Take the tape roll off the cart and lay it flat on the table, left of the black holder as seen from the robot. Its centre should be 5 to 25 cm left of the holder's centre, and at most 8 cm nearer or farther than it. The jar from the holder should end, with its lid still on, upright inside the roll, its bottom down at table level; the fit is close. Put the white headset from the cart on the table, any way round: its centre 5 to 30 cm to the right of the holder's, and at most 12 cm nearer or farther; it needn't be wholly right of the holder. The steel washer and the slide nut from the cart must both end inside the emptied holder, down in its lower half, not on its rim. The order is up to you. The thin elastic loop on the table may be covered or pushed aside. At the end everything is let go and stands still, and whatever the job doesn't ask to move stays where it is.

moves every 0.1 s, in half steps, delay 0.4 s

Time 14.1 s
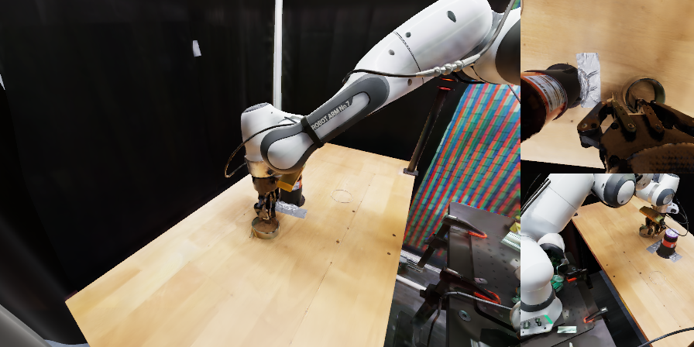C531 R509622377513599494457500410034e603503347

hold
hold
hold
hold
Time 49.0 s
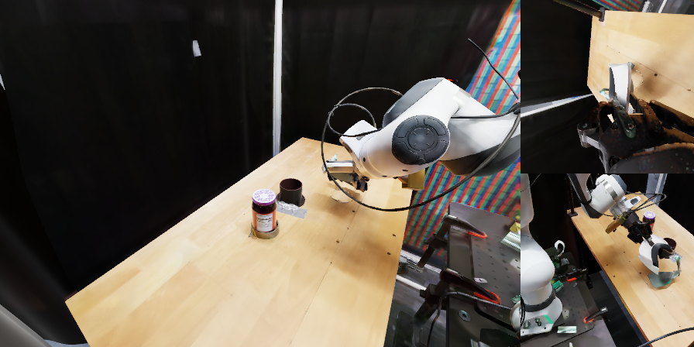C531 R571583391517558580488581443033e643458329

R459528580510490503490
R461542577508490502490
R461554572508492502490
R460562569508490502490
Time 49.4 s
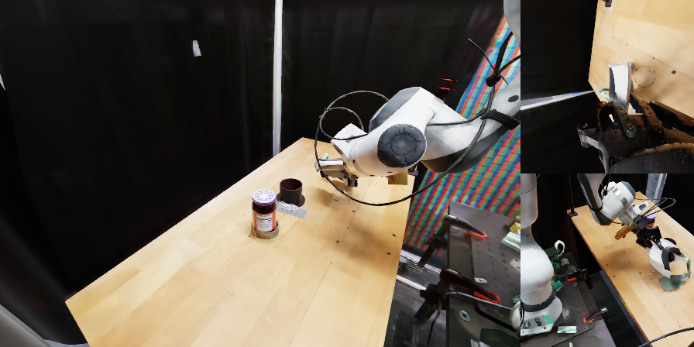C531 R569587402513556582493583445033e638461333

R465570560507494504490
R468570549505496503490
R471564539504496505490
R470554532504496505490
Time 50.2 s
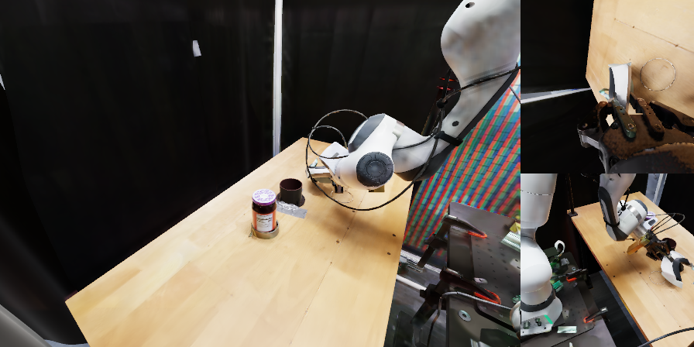C531 R565602416510553584497585447033e626471342

R479522523504496505490
R482522522504496505490
R482522522504496505490
R482518522504498505490
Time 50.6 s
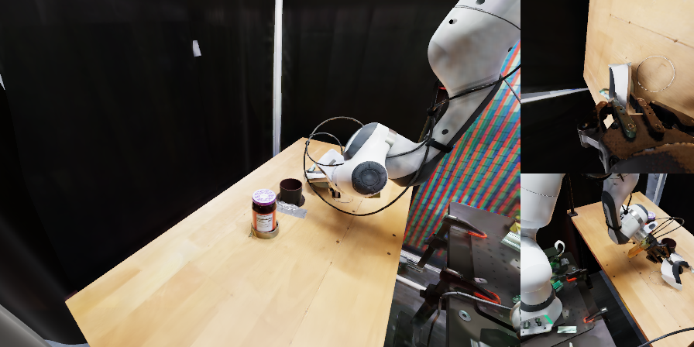C531 R565607416510553584497585447033e622474343

R483518520
R482516518
R485516517503496504524
R486514515504496502524
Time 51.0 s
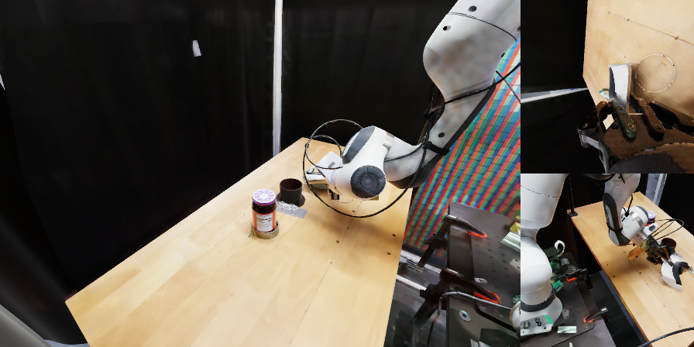C531 R564609417509552585497585448033e621475344

R486514515502496501524
R489514512501498503516
R494514508499500502508
R499514502
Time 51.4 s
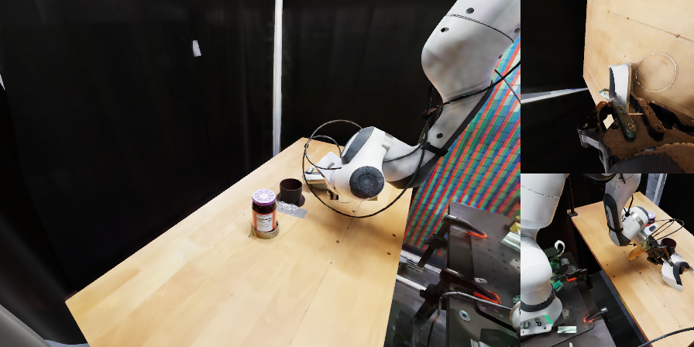C531 R564609418509552585496585448036e621476344

R500510496
R499506493
R498500495
R499498497
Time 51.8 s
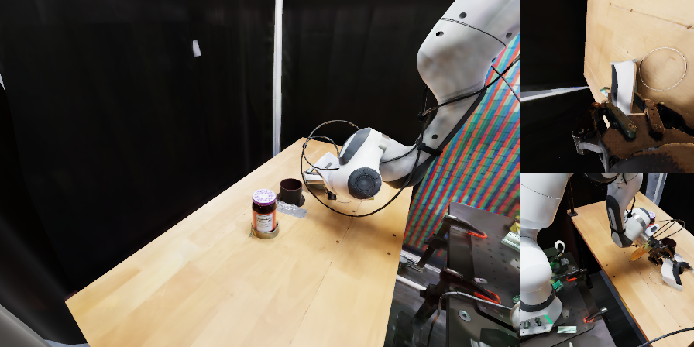C531 R562610420507551586496586449057e620477345

hold
hold
hold
hold
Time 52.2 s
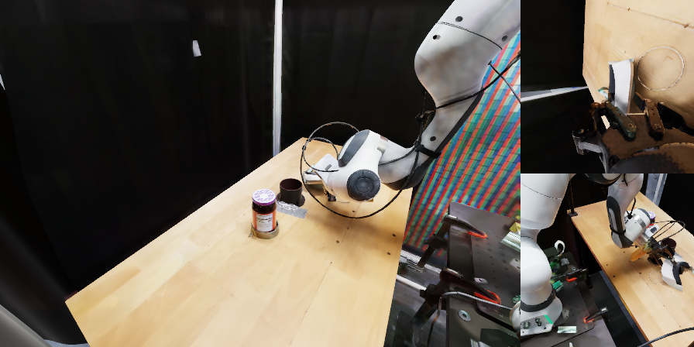C531 R562612420507551585496586449057e619478346

hold
hold
hold
hold
R501496498
R501496498
R503496499
hold
hold
hold
R504500497
R504500497
R504500497
R504500497
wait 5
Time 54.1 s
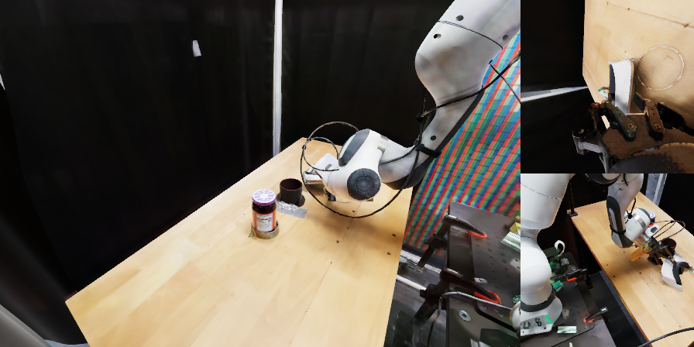C531 R562611420507552585496586448057e620478346

R497482471
R495466444
R500456417496504498500
R508452405493508496500
R515456418493508496500
R528464420485514494500
R538474421477518493500
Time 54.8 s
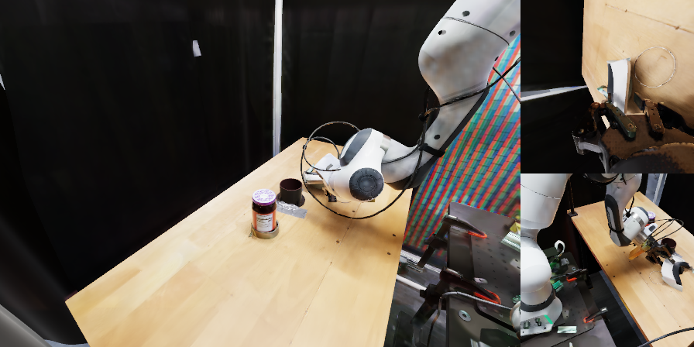C531 R561610415506553584495585447057e621476345

R536482435477518493500
R534486430474518493494
R535490423470520493494
R530494437473516495495
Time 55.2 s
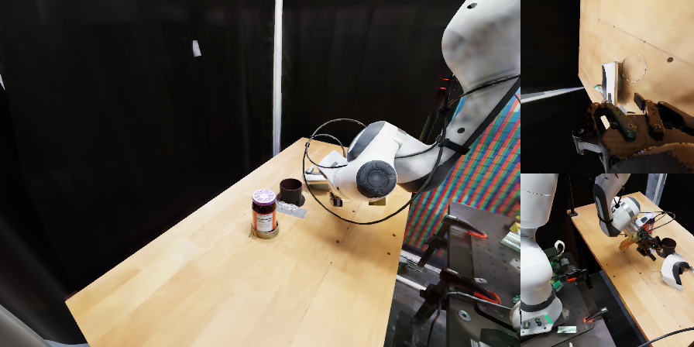C531 R562605402510559580493581441057e625470340

R528492431469516495500
R533492427466520496500
R528494440471516494500
R527492433471518496495
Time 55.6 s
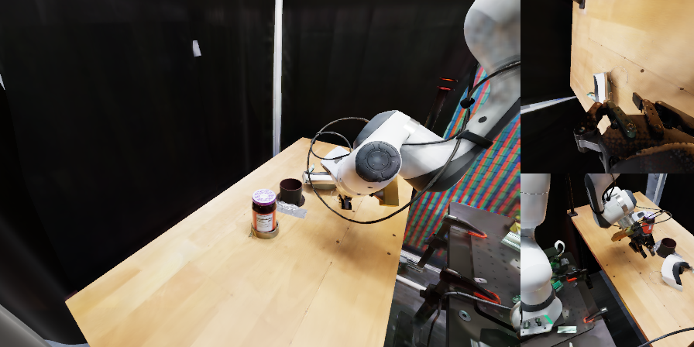C531 R566603390519569570490572432050e630466337

R532492424467520494495
R527494438473516495500
R527492433471516496500
R532492424467520494500
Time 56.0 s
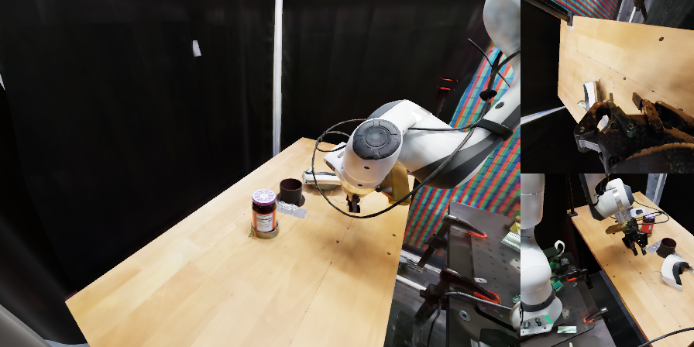C531 R570602380526578556485561422049e634463335

R527494438473516495500
R527490433471518494500
R534490425468520493500
R530490437472518493500
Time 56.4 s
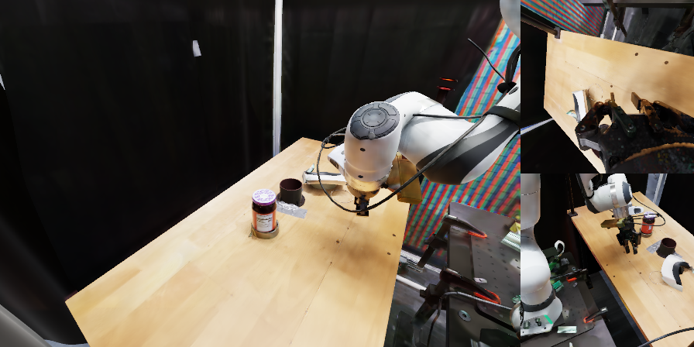C531 R574602370532585541478549415045e637461333

R533488431471518492493
R537486424468520493493
R532488433472516493495
R536488429472516493500
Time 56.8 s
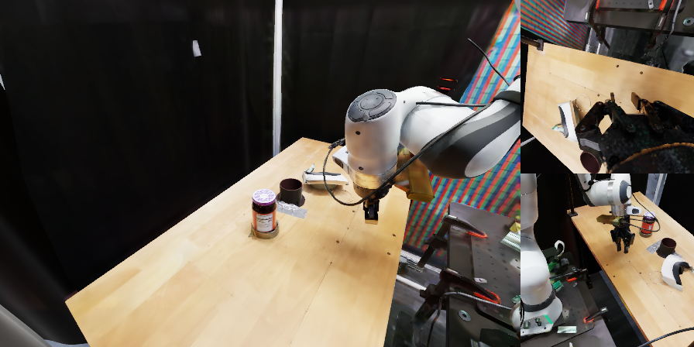C531 R577602359536590524471535411045e640459332

R541490420471516492500
R541492420471516490500
R546496418473516491500
R549500417475516492500
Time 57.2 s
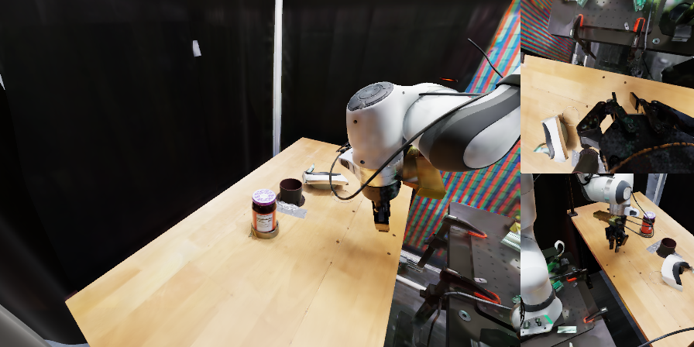C531 R580601349538592507464522409038e642458331

R554502413475516492500
R558508413479512494495
R561516417484510496495
R561522421487508498495
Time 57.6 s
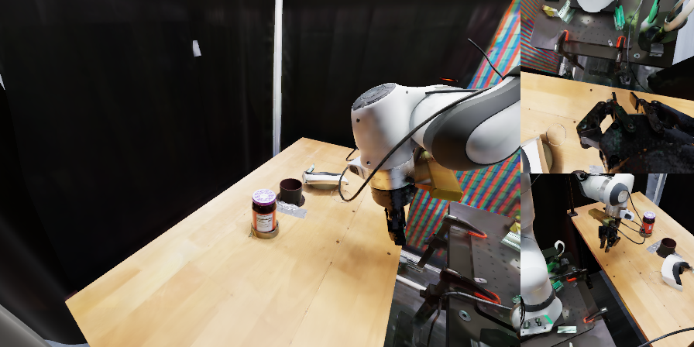C531 R585601337540591491457511410038e644457330

R563528425492506498500
R563532429496504500500
R563536429
R544524449
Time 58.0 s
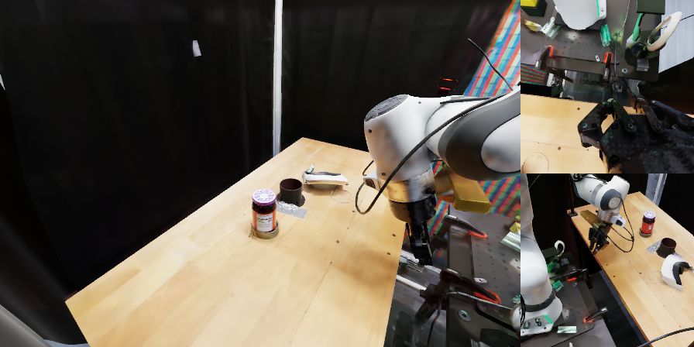C531 R593604325542588479452502412033e646456328

R540528453
R534532456
R534536455
R529534456
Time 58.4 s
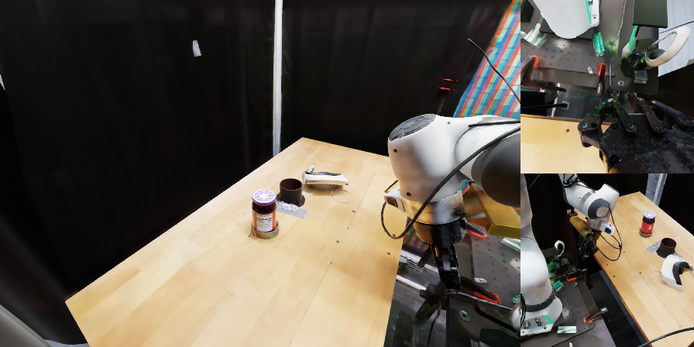C531 R603610315542588477451500413033e647456326

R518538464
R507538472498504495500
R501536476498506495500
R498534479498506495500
